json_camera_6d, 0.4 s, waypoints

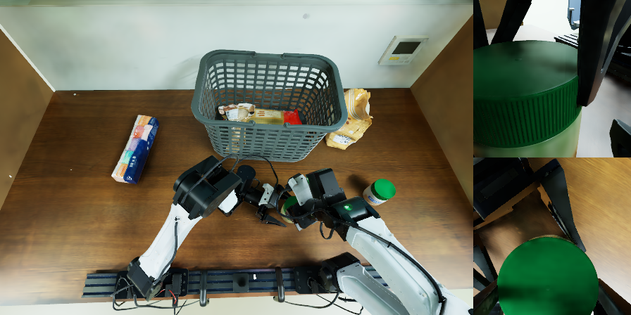R 186 159 737, -22 15 96, 84 -46 27, 66. L 168 179 778, 89 43 -15, -45 77 -46, 88. Camera 802, 2 -48 -88
{"right": {"position": [0.186, 0.159, 0.737], "rotation": [-0.489, -0.872, 0.025, 0.843, -0.465, 0.271], "gripper": 0.066}, "left": {"position": [0.168, 0.179, 0.778], "rotation": [0.080, -0.474, -0.877, -0.449, 0.769, -0.456], "gripper": 0.088}}

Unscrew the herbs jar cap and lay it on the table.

{"right": {"position": [0.186, 0.159, 0.737], "rotation": [-0.489, -0.872, 0.025, 0.843, -0.465, 0.271], "gripper": 0.050}, "left": {"position": [0.187, 0.175, 0.777], "rotation": [0.070, -0.475, -0.877, -0.457, 0.766, -0.452], "gripper": 0.088}}
